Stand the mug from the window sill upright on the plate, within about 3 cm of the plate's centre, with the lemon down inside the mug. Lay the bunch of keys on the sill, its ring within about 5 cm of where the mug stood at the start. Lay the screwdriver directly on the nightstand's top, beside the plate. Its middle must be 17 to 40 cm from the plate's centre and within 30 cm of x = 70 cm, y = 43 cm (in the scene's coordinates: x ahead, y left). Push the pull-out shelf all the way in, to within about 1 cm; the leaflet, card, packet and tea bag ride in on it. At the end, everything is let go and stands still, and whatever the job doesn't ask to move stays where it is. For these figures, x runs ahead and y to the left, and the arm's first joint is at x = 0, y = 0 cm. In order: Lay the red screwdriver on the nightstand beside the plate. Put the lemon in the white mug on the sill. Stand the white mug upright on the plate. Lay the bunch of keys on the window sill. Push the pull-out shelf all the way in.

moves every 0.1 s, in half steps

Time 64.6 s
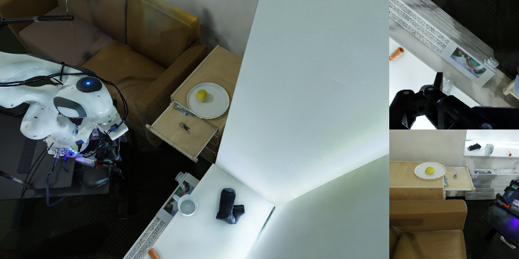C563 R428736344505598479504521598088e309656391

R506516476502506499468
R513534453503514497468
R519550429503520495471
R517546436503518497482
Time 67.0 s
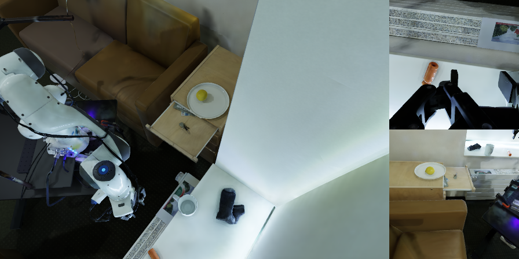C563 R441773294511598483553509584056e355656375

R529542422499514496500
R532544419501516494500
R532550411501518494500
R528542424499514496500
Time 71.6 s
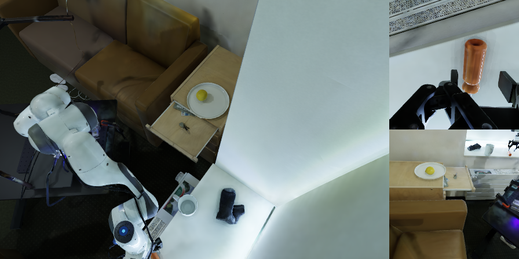C563 R454814251514597480582500557056e391690348

R512540480495498497500
R512536480493498498500
R512530480493498498500
R513526481493498498500
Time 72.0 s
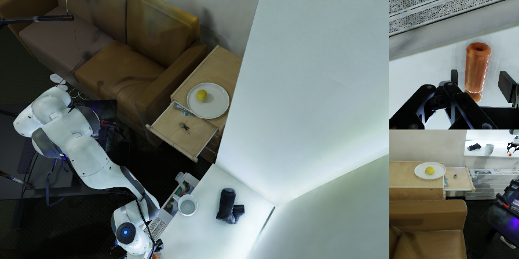C563 R455819251515597480582500557056e392694346

R512524483495498497500
R512522483
R509522482
R509518482496498498500
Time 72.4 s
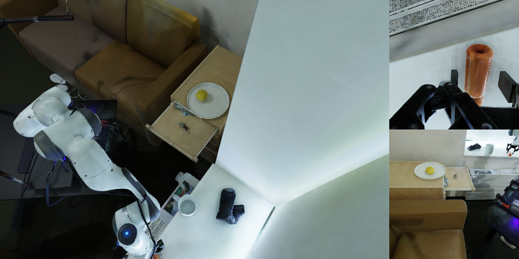C563 R455821250515597480582499557056e393696345

R508514485494496499500
R510508487494496499500
R508506488496496498500
R507504489496496498500
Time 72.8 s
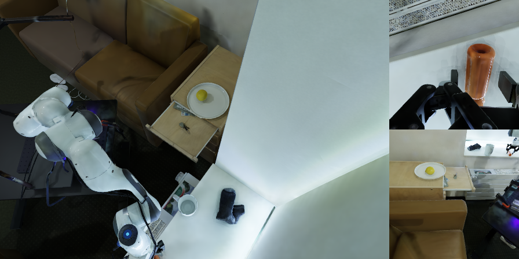C563 R456822249515597480582499557056e393697345

R507504489496496498460
R505504491496498498460
R502504493496498498460
R502502496497498500460
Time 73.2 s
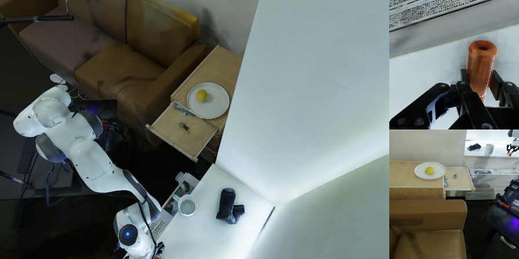C563 R456823248516596478582500558031e393698344

R502500499499498498468
R500500500500500500471
R500500500500500500471
R500500500500500500471
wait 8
R492454506
R485408510500496500490
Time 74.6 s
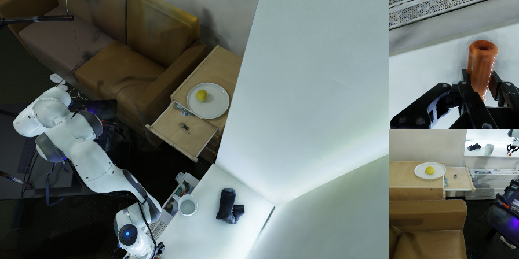C563 R457822248516596477581500558029e393697345

R478364521500494500490
R467332535501492502490
R461368543504492505490
R459380579506488508490
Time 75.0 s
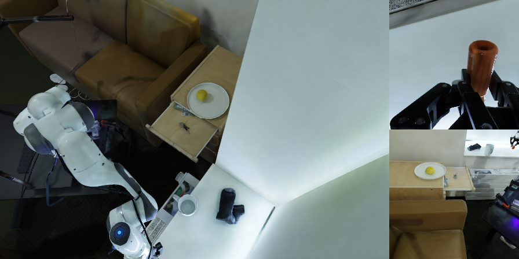C563 R458803247520595476579498561029e388687348

R462396607505482509490
R467424626503478510490
R473444637505478509490
R473462640504478507490
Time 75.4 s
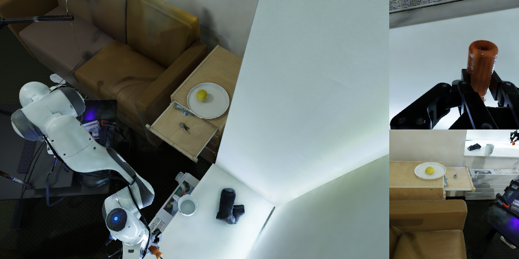C563 R458792260522595479573499569029e383676356

R469476606504484507490
R472484601501484507490
R475488601499482506490
R481490612498480504490
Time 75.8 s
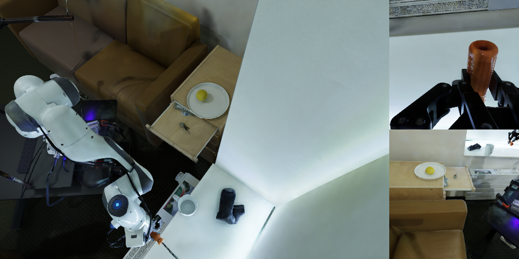C563 R459792272522596482567499574029e380671361

R483490595500484503490
R484488599500484503490
R483486602500482503490
R487486612500478503490
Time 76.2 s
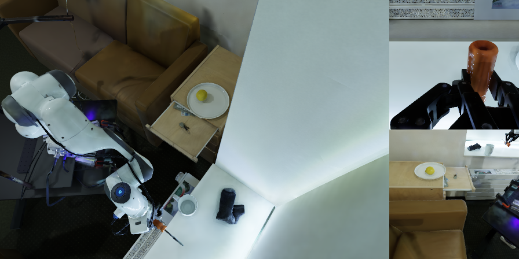C563 R461792284523596484561499579029e377668365

R483486595500482503490
R482486598500482503490
R482486601498482504490
R486488611497480503490
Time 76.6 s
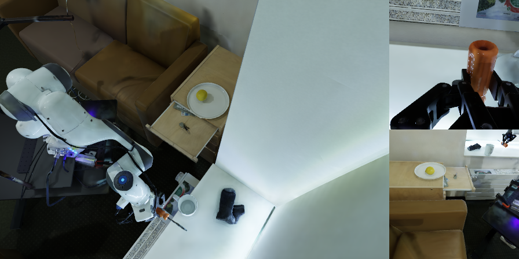C563 R463792296524596486553499585029e375665369

R483488592498484501490
R484488597498484501490
R482488598500482503490
R483488608500480503490
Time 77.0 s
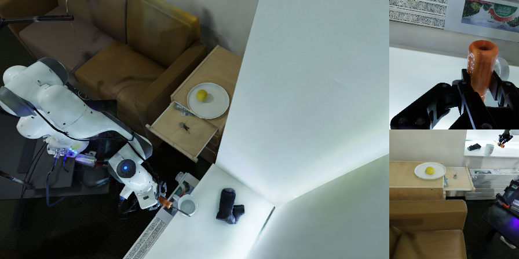C563 R465792308525596488546499589029e373663372

R482488591500484503490
R483488592498484501490
R483490595498482501490
R485492607498480501490
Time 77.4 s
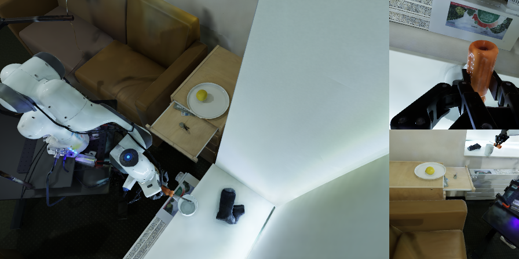C563 R467792320526596490538499592029e371661375

R482490588498484501490
R482490591498484501490
R481490593498482501490
R485490604498480501490
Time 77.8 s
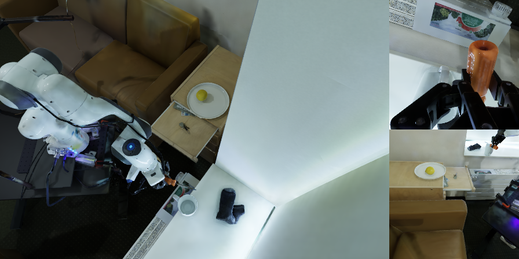C563 R468792332527596492530499595029e370660378

R482490588500484503490
R482492588498484501490
R483492589497484503490
R485494601497482503490
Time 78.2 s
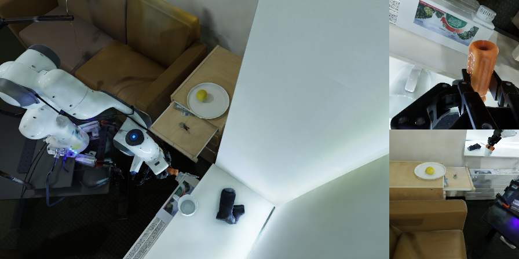C563 R470793344527596494521500598029e369659380

R482492585498486501490
R484492587498488501490
R482494588498486501490
R485494598498484501490
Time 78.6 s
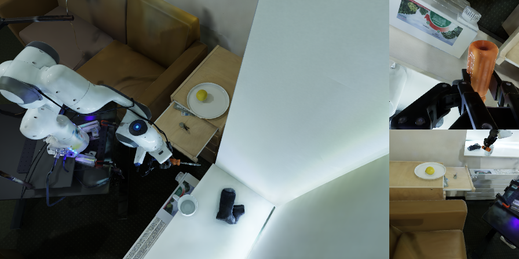C563 R473793356528596497513500599029e369659383

R481494581498488501490
R482494582498488501490
R482494585498486501490
R486496595498484501490
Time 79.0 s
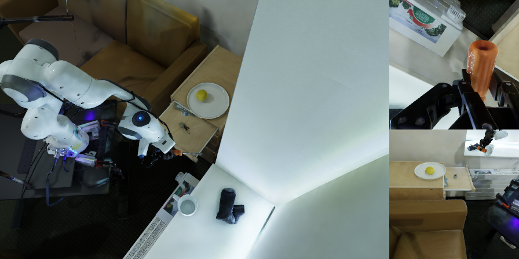C563 R474793368528596499505500600029e370659385

R484496578498488501490
R486498580498488501490
R487500581498488501490
R490502591498484501490
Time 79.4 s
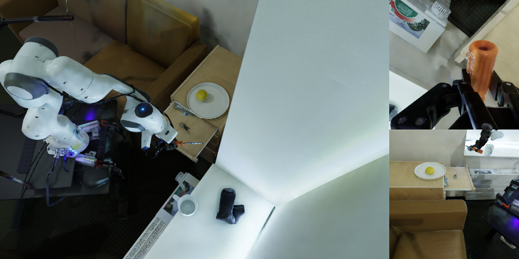C563 R476793380528596502497499600029e370659387

R489502574498488501490
R493506576497488503490
R497508578497488503490
R502512590497486503490
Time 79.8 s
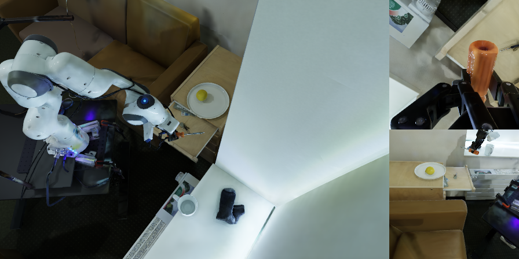C563 R477794392528596504489499599029e370659390

R502510571498488501490
R505510574498488501490
R509510576498486501490
R512512586496484501490
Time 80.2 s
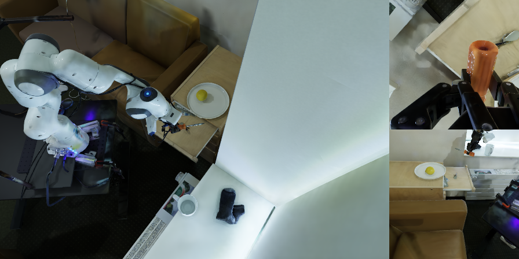C563 R479795403528596506481499598029e373660392

R508510572496488501490
R507512575497488503490
R510512578497488503490
R512514586497486503490
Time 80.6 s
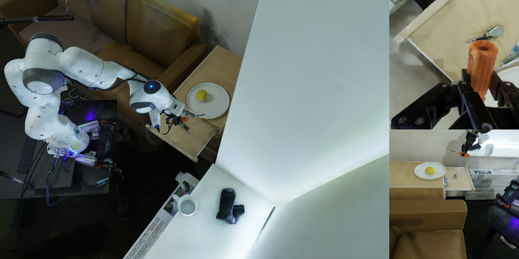C563 R481796415528596508474499597029e376662394

R508512569497488503490
R508514572497488503490
R509514576497488503490
R511514585495486504490
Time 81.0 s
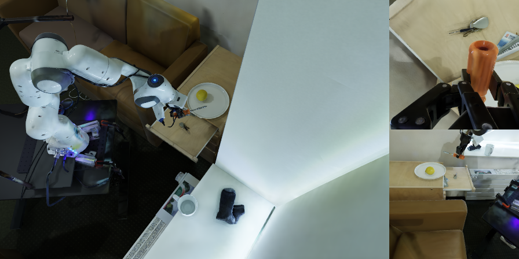C563 R483797425528596511468499595029e379664397

R506512570495488504490
R508514572495488504490
R509514573495488504490
R509516583494486505490
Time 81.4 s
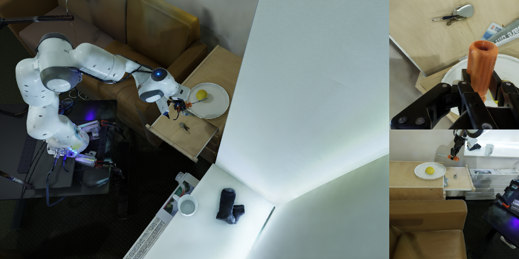C563 R486799438527595513460499592029e383667400

R507514567494488505490
R508514572494488505490
R509514573494488505490
R512514583495486504490
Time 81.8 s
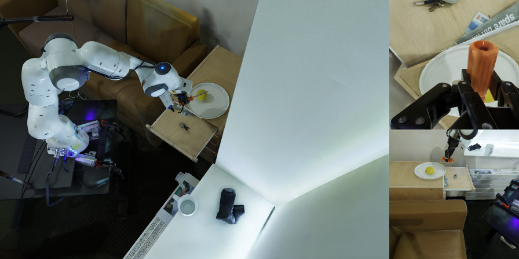C563 R489800450526595515454498589029e387671404

R508512566494488502490
R509514570493488504490
R510516572493486504490
R513516585493484504490
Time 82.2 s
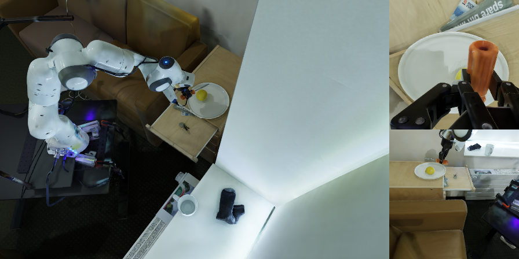C563 R491801461525595517447498585029e391675407

R509514568493488504490
R511514569493488504490
R513516572491486502490
R517516582493484501490
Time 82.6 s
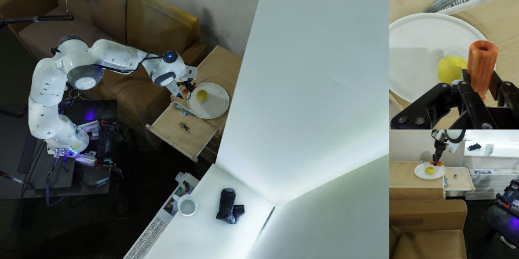C563 R494803472523595519442498582029e394679411

R512514568493486501490
R512516571491484502490
R515518574491484502490
R517518580491482502490
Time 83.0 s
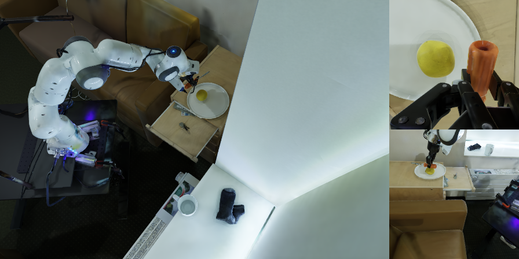C563 R496805484522595521437497578029e397685415

R515516568493484501490
R514518561492486499490
R512518552492488499490
R510518546490488500490
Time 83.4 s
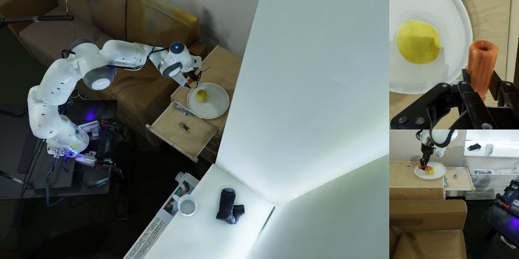C563 R498807493520595522433497574029e400691419

R508516540490488500490
R505512535490490500490
R503510529492492499490
R502508524492492499490
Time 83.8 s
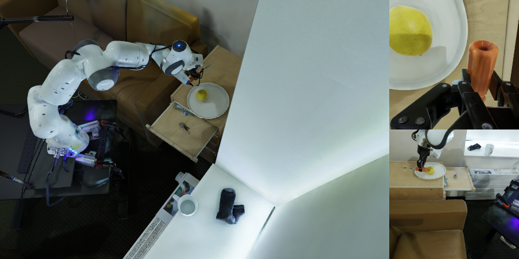C563 R499809497520595523431497572029e402695421

R501508523492492499490
R499506521490492500490
R498506523490492500490
R497504518490494500490
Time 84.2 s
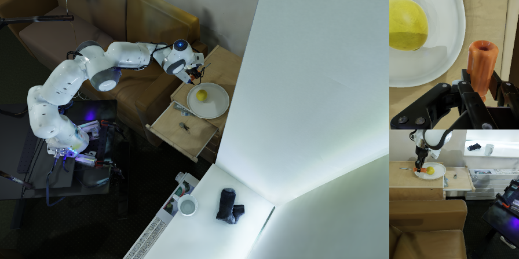C563 R501810500519595523430497571029e403697422

R495504512492494499490
R495502507490494498490
R493502504490496498490
R493500504492496499490
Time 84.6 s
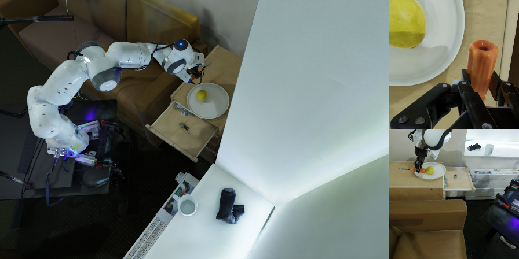C563 R501810501519595523429497570029e403698423

R493500504492496499490
R494500502492498499490
R496500501494500499490
hold
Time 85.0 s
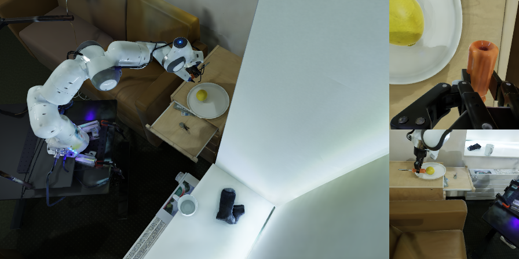C563 R500810502519596521427499569029e403698424

R501502494
R502502493
R502500496
hold
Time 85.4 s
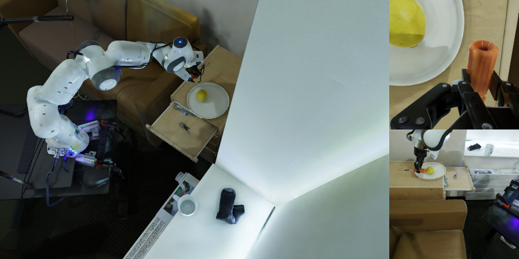C563 R500810502519596520428500569029e402698424

hold
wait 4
R504520520500496500490
R509540542500492500490
R513556559500490500490
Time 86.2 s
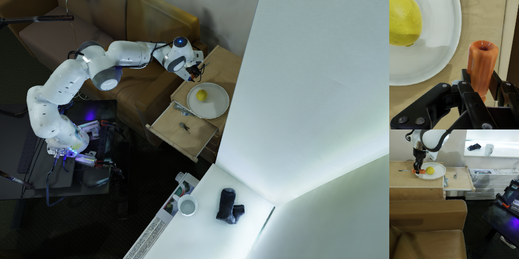C563 R500811503519596520428500569029e403700425

R516556557500490500490
R517558543502492499490
R520556527502494499490
R520550515
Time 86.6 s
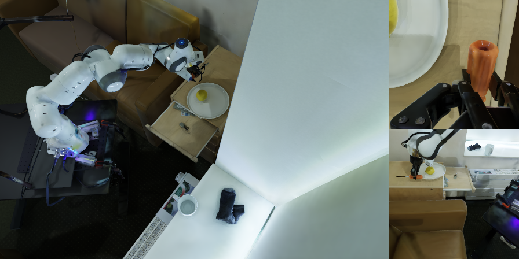C563 R500820510518596520426500567029e405710429

R517544512
R516536510
R513528510500494497490
R510522509500494497490
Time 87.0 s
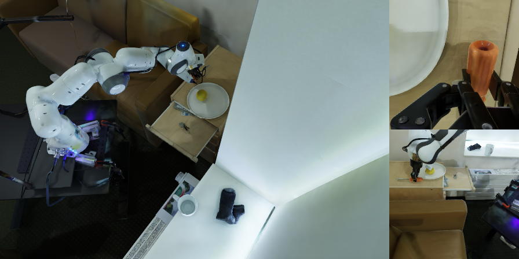C563 R501826511517596520426500567029e406715431

R509520508502494499490
R509520508
R508520506
R508516506
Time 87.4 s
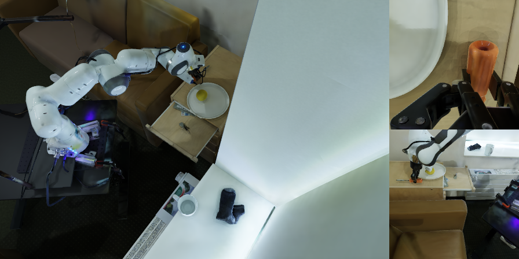C563 R501829512517596520425500566029e406718431

R507512505
R507506505
R507502505
R505502503
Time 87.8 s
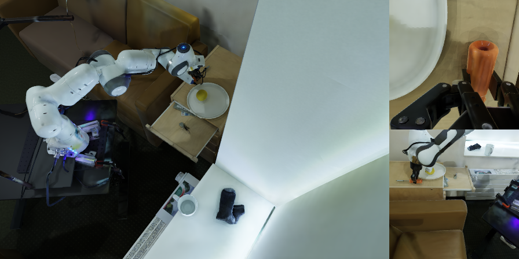C563 R502829512518596520425500566029e406719431

R505502503
R504502502
hold
hold
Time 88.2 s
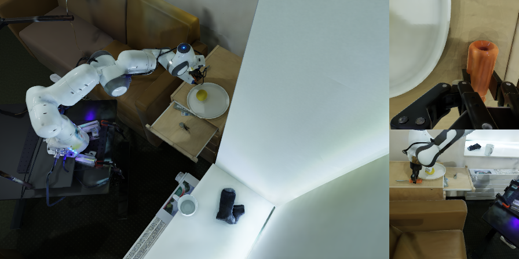C563 R502830512518596520424500565029e406720431

hold
hold
hold
hold
R497500500501500502514
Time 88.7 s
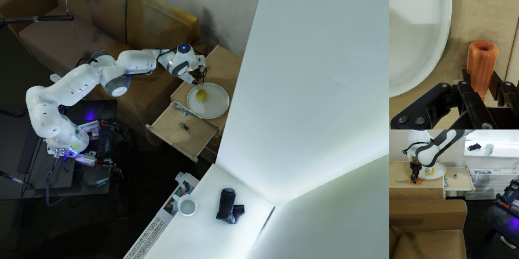C563 R503830512518596520424501565029e406720431

R498500501501500502513
R498500501501500502513
R497500500501500502506
hold
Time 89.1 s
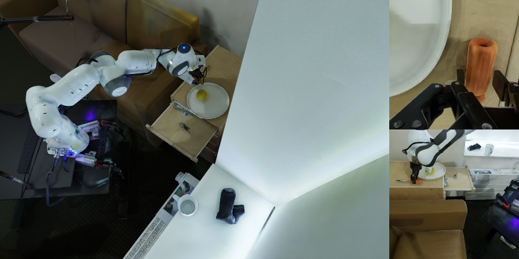C563 R503829512518596521424500565042e406720431

R497502500
R497502500
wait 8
R494458492
R489414483
R487388453506496492540
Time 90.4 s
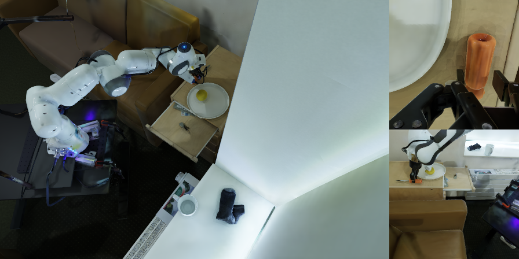C563 R503825513518596522424499565044e406717430

R482374422513492487540
R478400396518488485540
R471434378520486483533
R465462383520486483524
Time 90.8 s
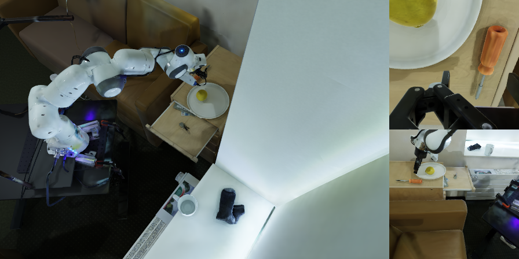C563 R506811501525591533420499560078e407702418

R462478389520486483514
R463482396520486483505
R467482400520486483500
R471482399521488485500
